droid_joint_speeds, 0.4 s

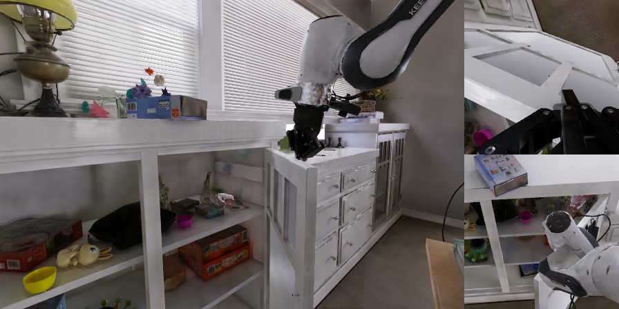R joints 6 -21 -13 -159 -32 150 -37, 423 -62 -127, 23 -21 -95, -80 52 -30, 0. Camera 210 538 -28, 59 -80 -11, -81 -59 -1

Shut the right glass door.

[-0.21, 0.52, 0.55, 0.45, -1.48, -0.07, 1.60, 1.00]
